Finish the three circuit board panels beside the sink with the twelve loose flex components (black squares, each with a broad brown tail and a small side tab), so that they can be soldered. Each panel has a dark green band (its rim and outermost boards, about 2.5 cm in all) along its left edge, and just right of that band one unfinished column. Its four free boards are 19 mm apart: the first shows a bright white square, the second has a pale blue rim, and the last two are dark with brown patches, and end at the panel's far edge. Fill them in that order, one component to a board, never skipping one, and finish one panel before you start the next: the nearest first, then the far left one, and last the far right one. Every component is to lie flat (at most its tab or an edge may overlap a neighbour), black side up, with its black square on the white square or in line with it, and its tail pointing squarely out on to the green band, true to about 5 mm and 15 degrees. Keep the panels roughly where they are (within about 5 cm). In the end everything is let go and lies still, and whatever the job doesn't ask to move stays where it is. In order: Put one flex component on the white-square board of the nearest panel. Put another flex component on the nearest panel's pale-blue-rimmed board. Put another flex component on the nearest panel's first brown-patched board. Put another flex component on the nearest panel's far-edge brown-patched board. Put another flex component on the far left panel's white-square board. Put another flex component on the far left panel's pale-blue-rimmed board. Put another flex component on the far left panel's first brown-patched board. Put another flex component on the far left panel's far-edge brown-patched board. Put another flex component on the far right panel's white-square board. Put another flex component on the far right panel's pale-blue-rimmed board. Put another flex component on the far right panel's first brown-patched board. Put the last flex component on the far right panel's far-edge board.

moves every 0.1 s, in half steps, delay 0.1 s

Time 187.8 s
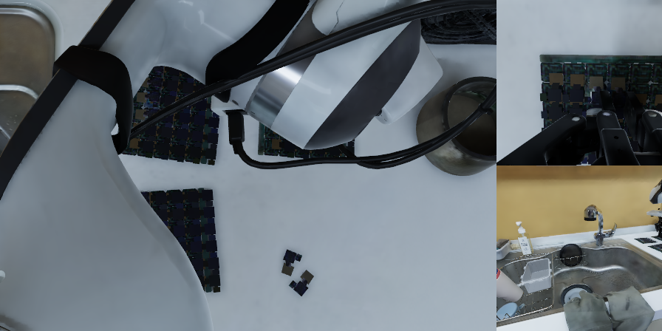C575 R534674314501600501506499600015e473585212

hold
hold
hold
hold
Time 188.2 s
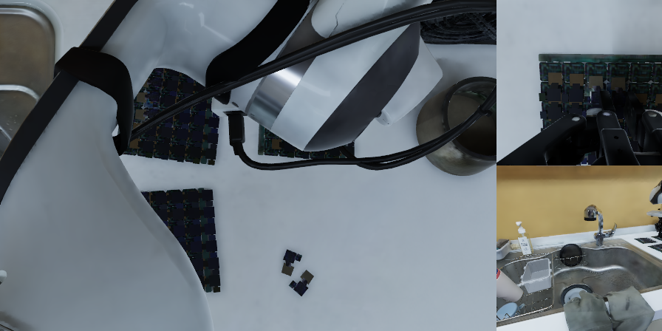C575 R534674315501600501506499600015e473585212

R498498499499500502514
R498498499499500502514
R498498499499500502514
R498498499500500500507
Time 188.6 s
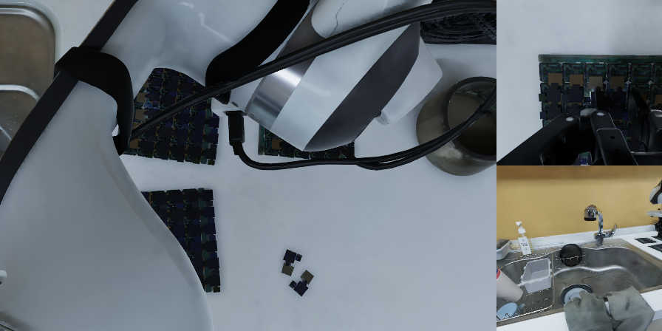C575 R534674315501600501506499600029e473585212

hold
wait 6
R498492499
R498484499
R499476497
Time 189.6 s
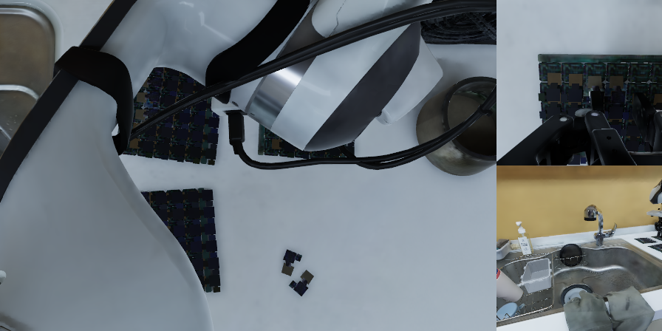C575 R534674315501600502506498600029e473584212

R498468496
R497468486497484501500
R498470474494468501500
R497482454494456501500
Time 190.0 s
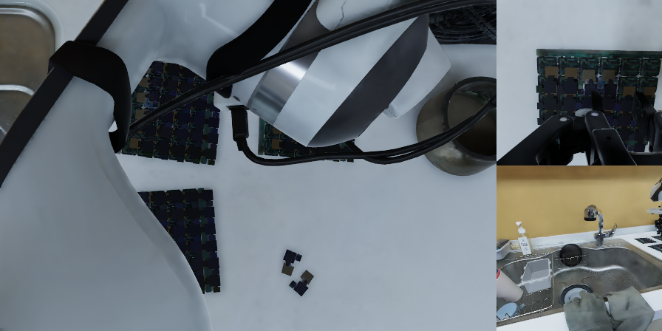C575 R534669315501600503500497600029e473581211

R497490437493450500500
R497496423494448498500
R499498417497446498500
R497498413498446496500
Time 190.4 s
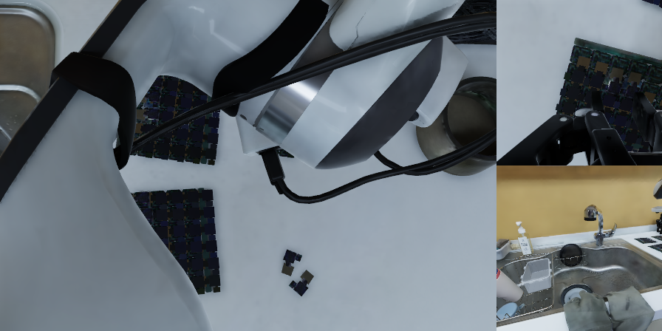C575 R534668308499600502474498597029e472575207

R496498410498446496500
R495496409499444494500
R495496409499444494500
R496496410499444494500
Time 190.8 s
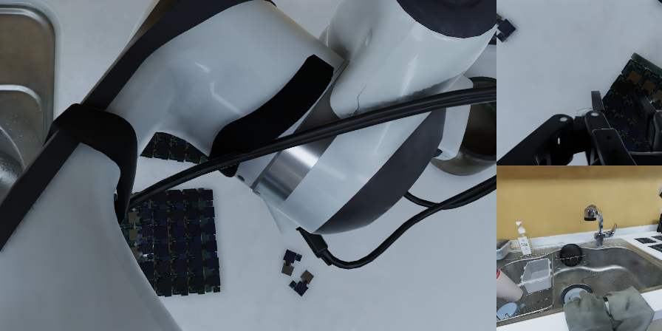C575 R533668297498600501449498586029e470565201

R498494411501446496500
R500494415501448496500
R503494422501452496500
R507494434501460496500
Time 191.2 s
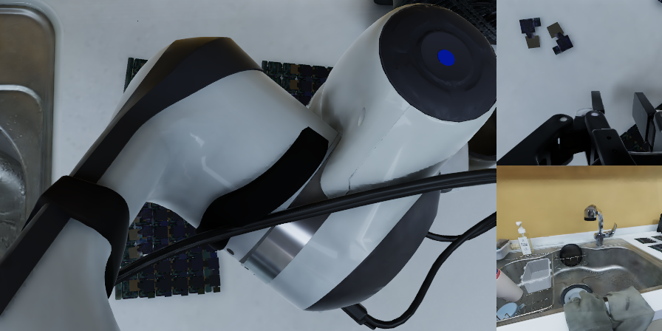C575 R532669285498600501428498570029e469557195

R507496447501464496500
R510498458501466496500
R511500466499470494500
R513502470500474493500
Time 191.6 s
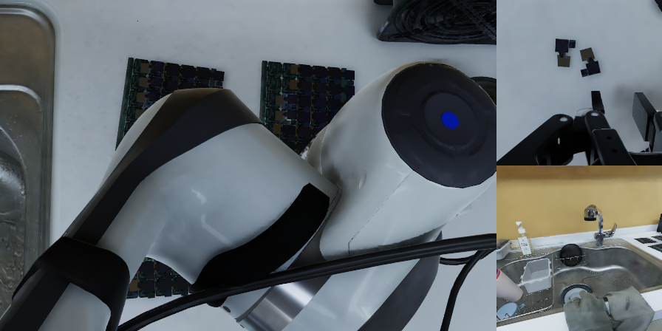C575 R530669278497600501418497557029e468553190

R515500479500482493500
R517502483502478494500
R517504485502474494500
R519508484500468493500
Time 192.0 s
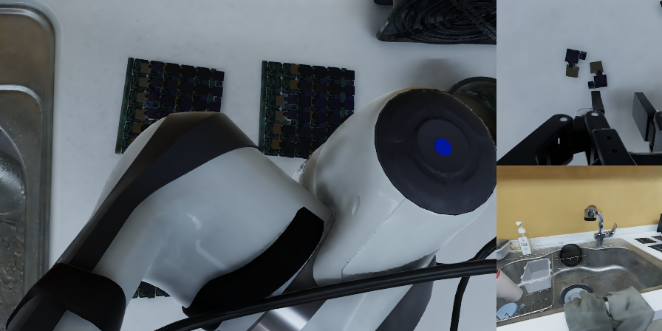C575 R530670276497600501412496547029e468552188

R519506486500474493500
R518502491500484493500
R519496496499492494500
R519494496499494494500
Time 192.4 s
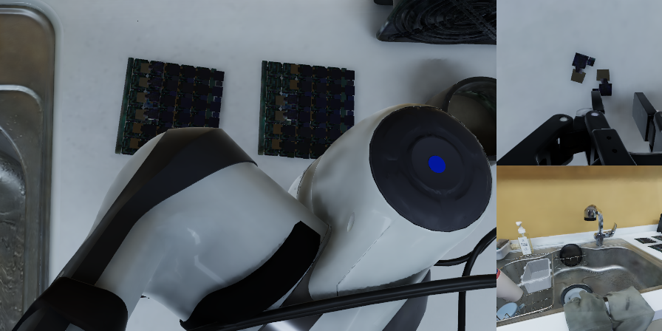C575 R530671274497600501408497539029e469551188

R521494498499496494500
R521494498499498494500
R517494500
R513496502
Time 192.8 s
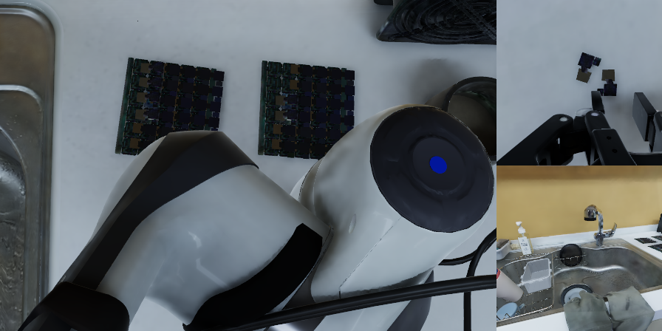C575 R531671274498600500407498537029e469551187

R507498505
R502500504
R501502506
R502502504
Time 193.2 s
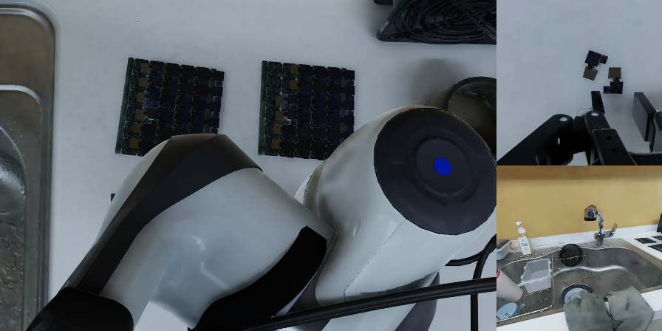C575 R532670274499600501407499537029e469551187

hold
hold
hold
hold
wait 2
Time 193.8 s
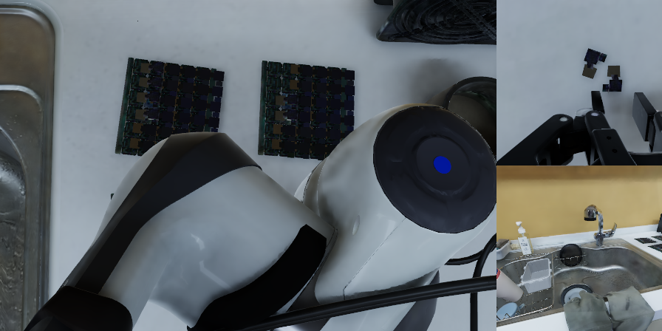C575 R532670274499600501407499537029e469551187

hold
R502512501
R500518500500498500500
R500518500
R499518502
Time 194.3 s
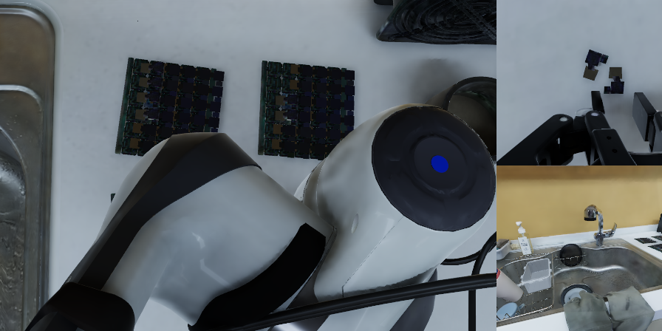C575 R532672274499600500407499538029e470552188

R499518502
R499514502
R499514502
R496510502
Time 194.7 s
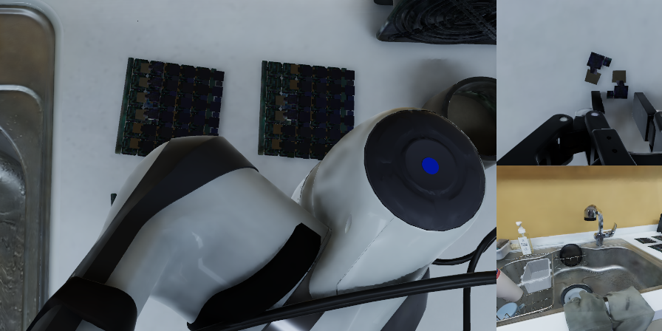C575 R533674274500600500407500537029e470553189

R496508502
R496506502
R496506502
R496504502
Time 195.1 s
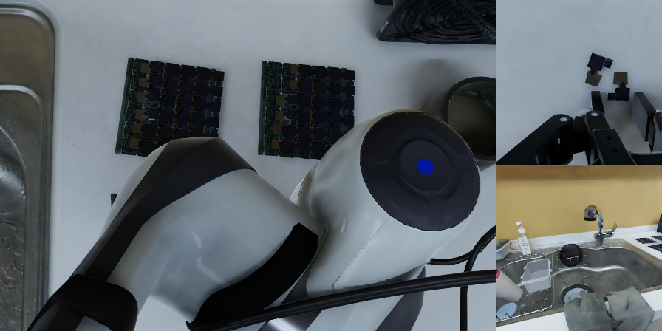C575 R533675274500600500407500537029e470553190

R496504502
R496502502
hold
hold
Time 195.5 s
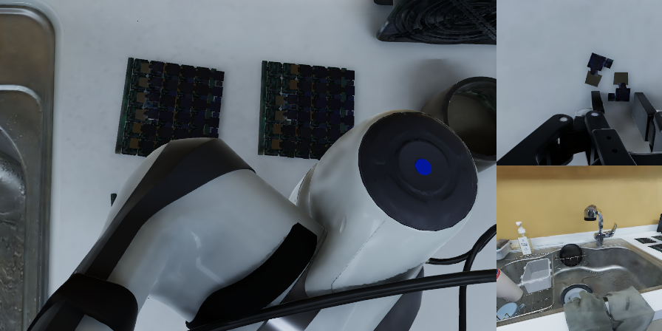C575 R533676274500600500407500537029e470553190

hold
R497502498
R497502498
R497502498
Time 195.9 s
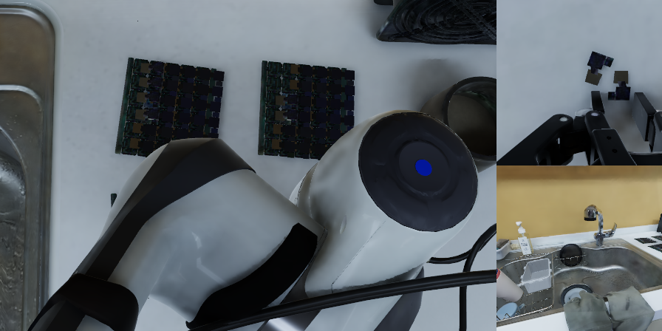C575 R533676274500600500407500537029e470553190

R496502499
R497500498
R497500498
R497500498
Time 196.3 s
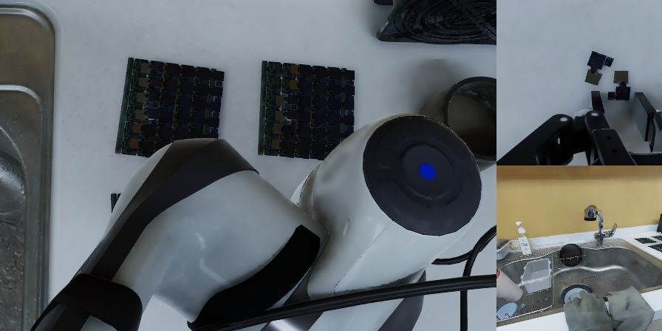C575 R533676274499600501407499537029e470553190

R497500498
R497500498
R497500498500500500472
R497500498500500500472
R497500498500500500475
R496498495500500500485
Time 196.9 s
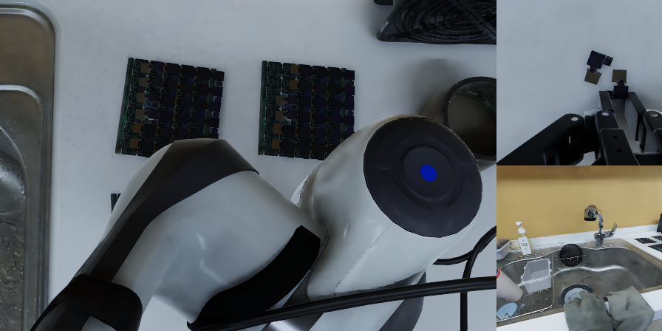C575 R533676275499600501407499537015e470553190

R498498496500500500487
R498498496500500500487
R498498496500500500487
R498498496
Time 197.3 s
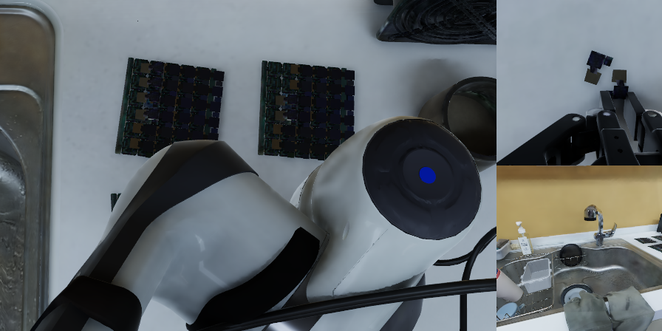C575 R532676274499600502407499537015e470553189

R498498496
R498498496
R497498498
hold
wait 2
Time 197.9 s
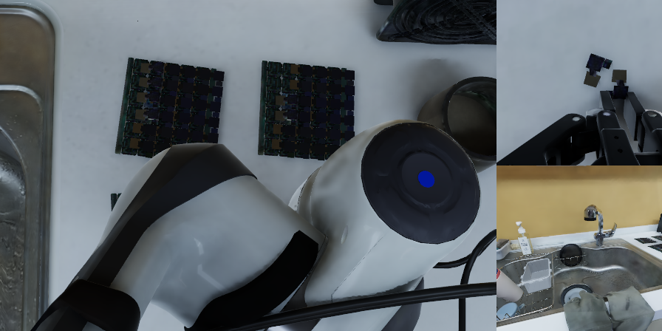C575 R532676274499600501407499537015e470552189

hold
R500492500
R499486502
R499474502
R501462503
R502454508497516501490
R501450516497532501490
R502460533494546501490
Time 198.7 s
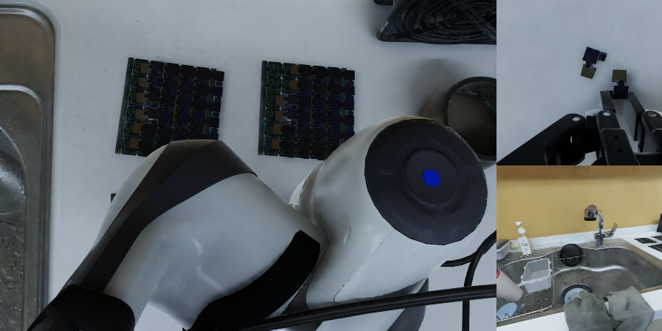C575 R532671275499600503409498541015e470552188

R505472549494552501490
R507484568494554501490
R512496581494556501490
R516506589493558500490
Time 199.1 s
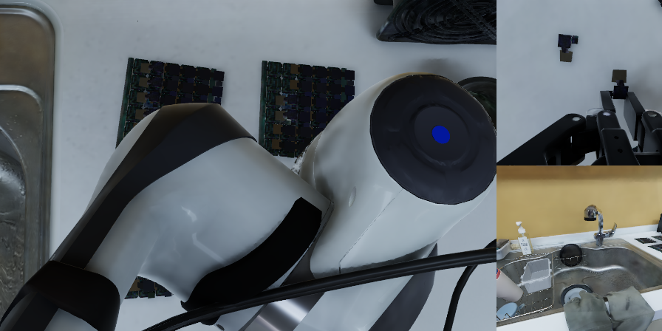C575 R531667282499600504422497563015e469553190

R520510594493558500490
R521510597493558500490
R520508599493556500490
R520506599493556500490
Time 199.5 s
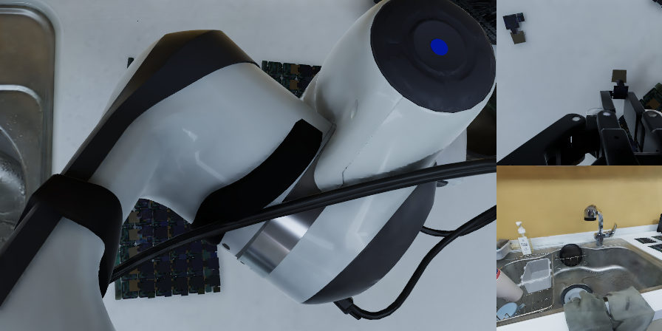C575 R532667294499600504443497582015e470561198

R520506599494556498490
R519506596494556498490
R516508589494552498490
R515508573494542498490
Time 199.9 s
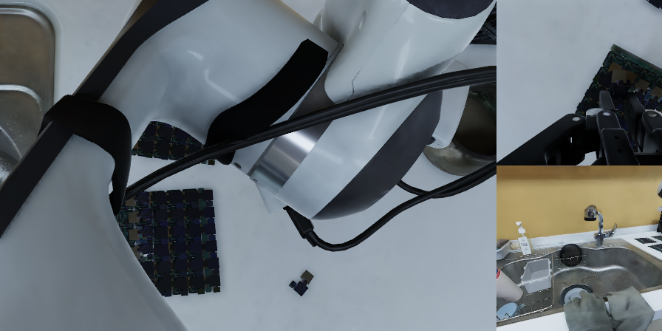C575 R533667306499600504467496594015e471570205

R513510562494538498490
R512508552494536498490
R511506547494534498490
R511506537496528499490
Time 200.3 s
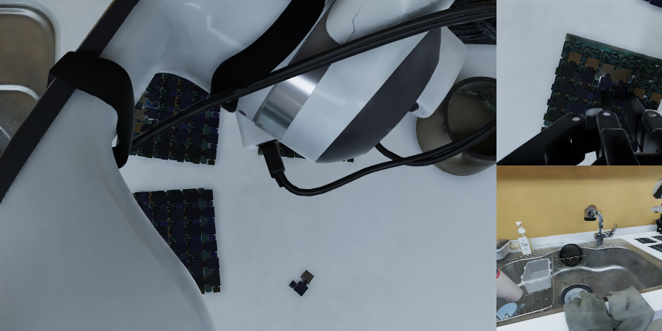C575 R534667314500600503483497599015e473579209

R510510531494528501490
R509516523494530501490
R508518520494534501490
R507518517496528499490
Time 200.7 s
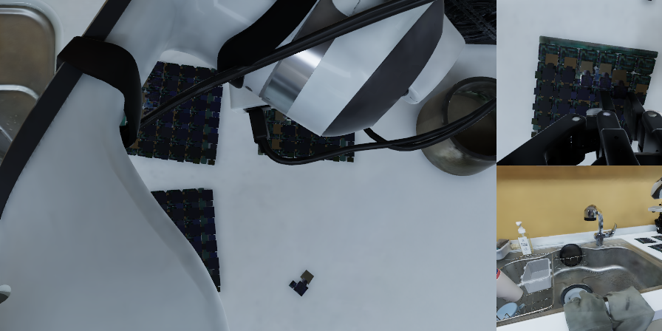C575 R535668317500600503497497600015e475585212

R505518513496520499490
R503516507496512499490
R502512504496508499490
R502508501496506499490
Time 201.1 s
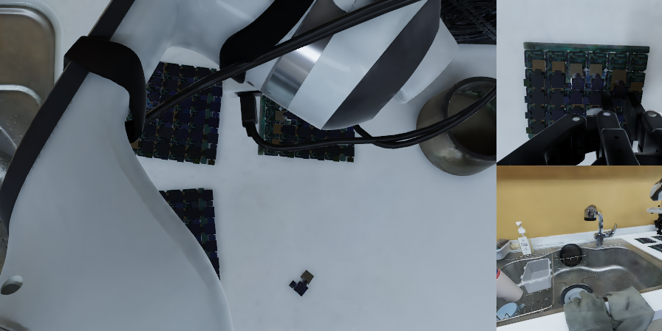C575 R535670318501600503503497600015e476588213

R502506501496504499490
R502504501496504499490
R501504503496504499490
R502504501496504499490
R502504504
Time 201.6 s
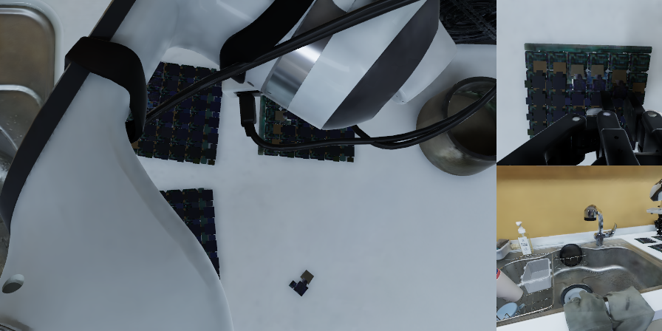C575 R535671318500600502504498600015e476589213

R503500507
R502494508
R500492507
R501492503
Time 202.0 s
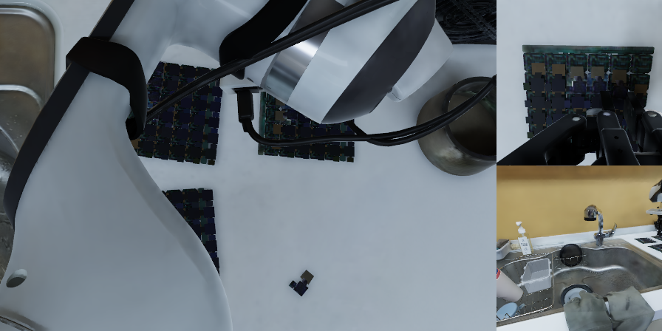C575 R535671319501600501505499600015e477592213

R500494500
hold
hold
hold
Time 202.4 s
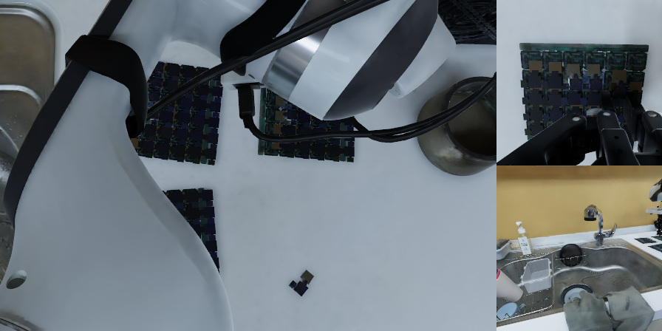C575 R535671319501600501505499600015e477592213

hold
R498506499
R498512499
R498516499
R498516499
R500514500
R500512500
R501510503
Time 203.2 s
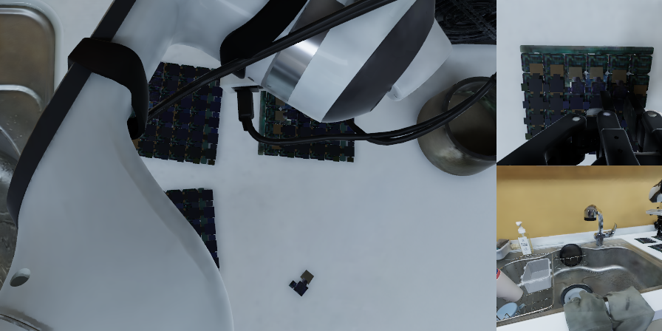C575 R535673318501600500505500600015e477593214

R501508503
R501508503
R501506503
R501506503
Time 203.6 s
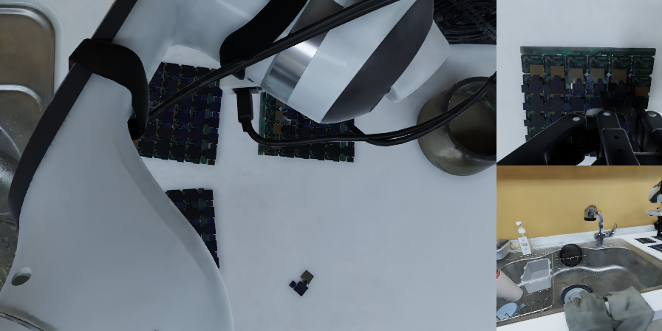C575 R535673318501600500505500600015e477593214

R502506504
R502506504
R502504504
R502504504
R501502506
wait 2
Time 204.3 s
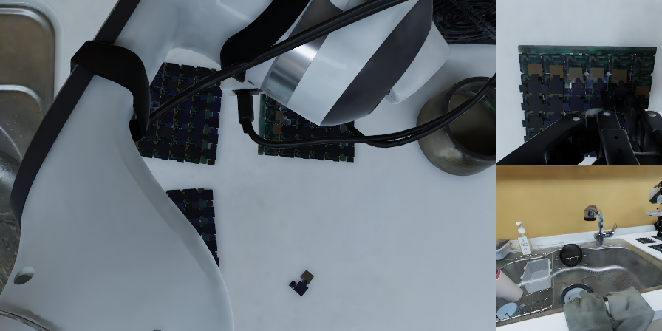C575 R536674319501600501505499600015e477593214

hold
hold
hold
hold
R499498497500500500515
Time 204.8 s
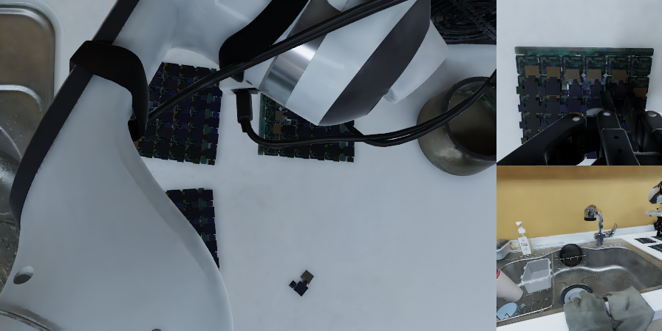C575 R535674319501600501505499600015e477593214

R499498497500500500515
R499498497499500502515
R499498497499500502506
R499496497
